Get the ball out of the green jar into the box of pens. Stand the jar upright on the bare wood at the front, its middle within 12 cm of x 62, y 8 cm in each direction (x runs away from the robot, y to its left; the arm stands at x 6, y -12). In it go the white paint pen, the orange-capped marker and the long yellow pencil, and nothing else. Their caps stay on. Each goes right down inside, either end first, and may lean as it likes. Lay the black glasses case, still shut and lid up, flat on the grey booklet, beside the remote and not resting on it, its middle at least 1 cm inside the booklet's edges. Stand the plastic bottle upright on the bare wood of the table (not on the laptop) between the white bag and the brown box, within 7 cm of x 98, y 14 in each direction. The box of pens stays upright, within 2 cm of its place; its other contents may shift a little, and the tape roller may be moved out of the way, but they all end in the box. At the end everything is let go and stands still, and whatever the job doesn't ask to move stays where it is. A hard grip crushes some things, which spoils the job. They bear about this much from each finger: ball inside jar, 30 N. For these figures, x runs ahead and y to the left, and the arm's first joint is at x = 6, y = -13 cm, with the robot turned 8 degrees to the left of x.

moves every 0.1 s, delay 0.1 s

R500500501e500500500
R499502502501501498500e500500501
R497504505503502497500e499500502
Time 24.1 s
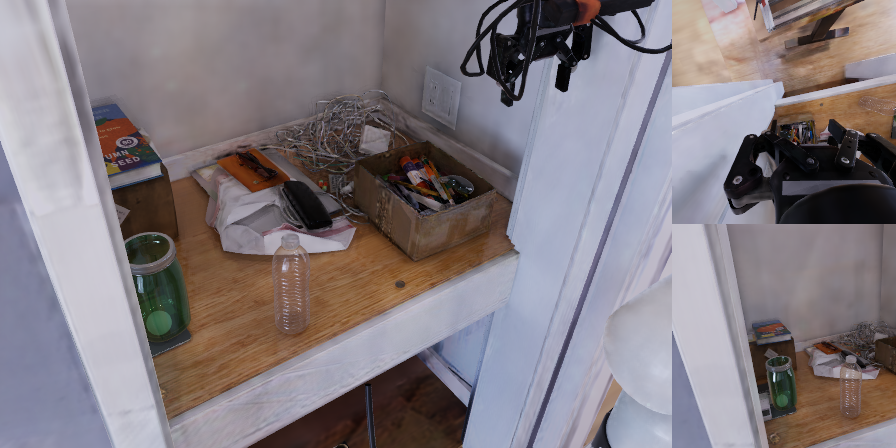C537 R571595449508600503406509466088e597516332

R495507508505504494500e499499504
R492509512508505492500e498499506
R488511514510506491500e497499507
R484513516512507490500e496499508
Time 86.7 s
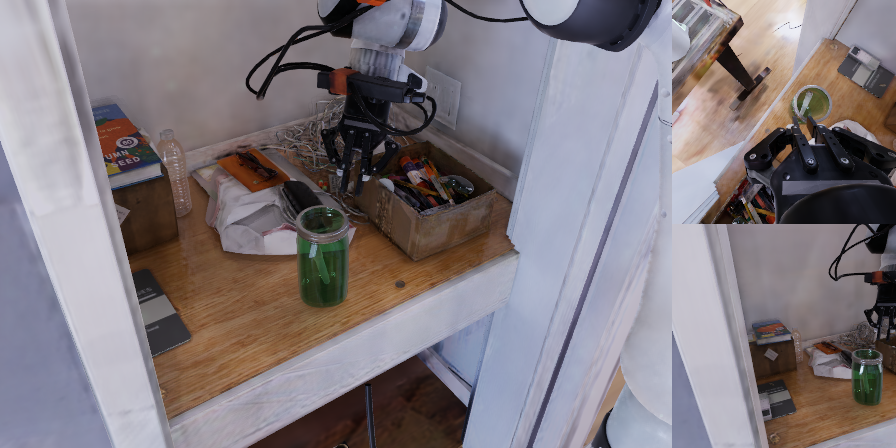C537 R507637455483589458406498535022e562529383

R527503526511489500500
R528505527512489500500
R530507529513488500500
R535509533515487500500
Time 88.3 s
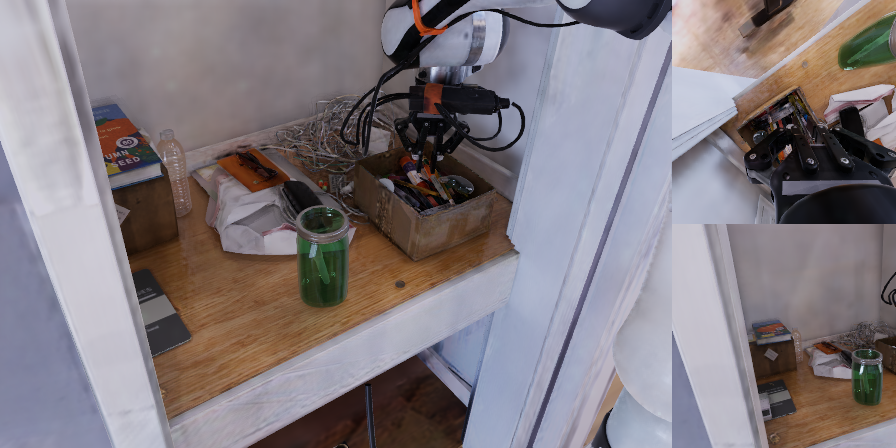C537 R542645484496600497400496501022e569527383

R528509526511489499500
R524512521509490498500
R519514518508490498500
R516516517507491498500
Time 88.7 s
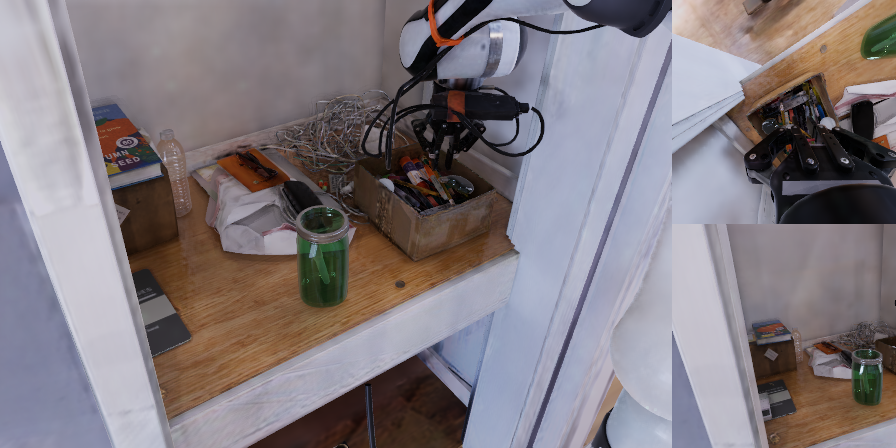C537 R550648490496600506400497494022e571527384

R514516516506492498500
R512516516505492498500
R510514515505493498500
R509513515505493499500
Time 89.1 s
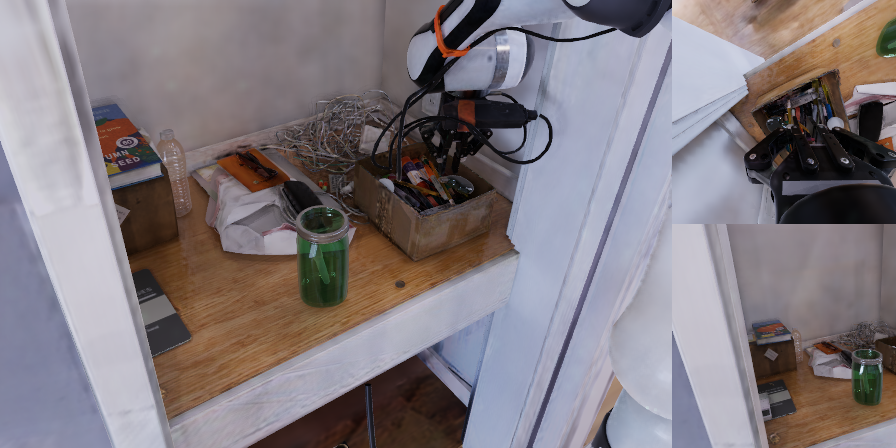C537 R554651492497599510401498490022e571528384

R508512514504493499500
R508511514504494499500
R507511514504494499500
R504510512503494499500
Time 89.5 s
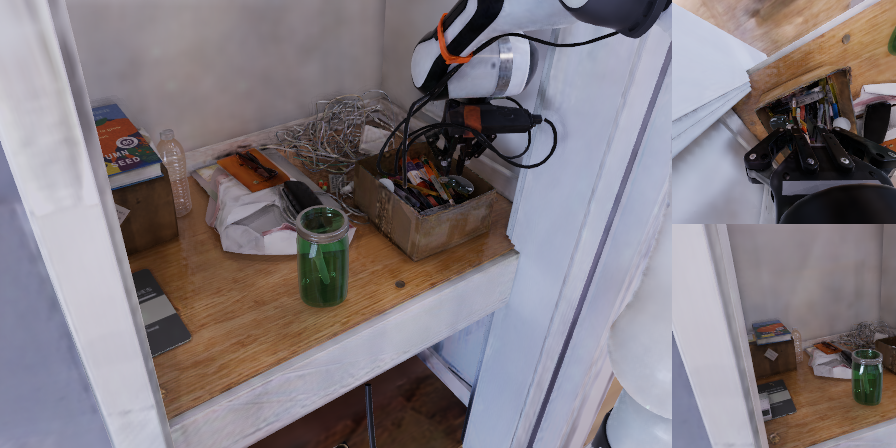C537 R557653494498599512401499488022e572528386

R502508511503495499500
R500507510502495500500
R500506510502495500500
R500505509502495500500
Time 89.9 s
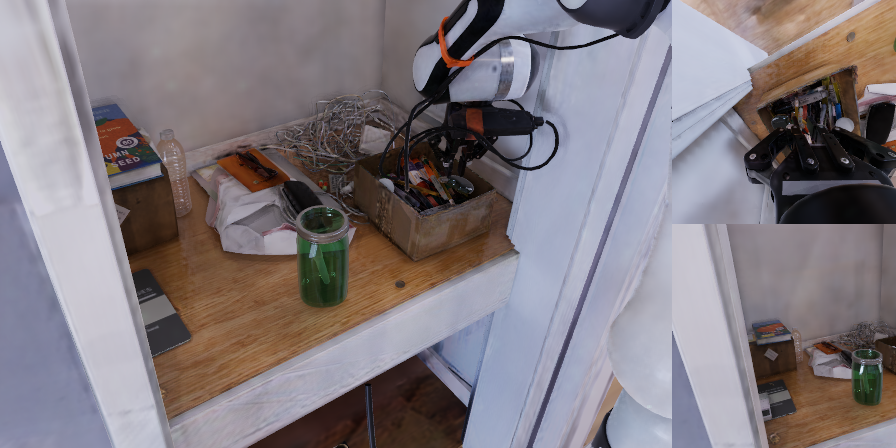C537 R557654494498599513401500487022e571529386

R499505509502496500500
R499505508502497500500
R499504507
R499502505
